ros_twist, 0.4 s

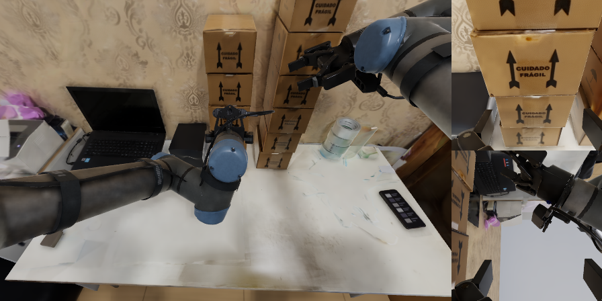R 461 -159 535, -2 90 -44, -100 -3 0, 88. L 528 -15 305, 87 1 -50, 1 -100 0, 87. Camera 22 -21 745, 69 2 -72, 4 -100 0

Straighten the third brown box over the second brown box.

finished: true
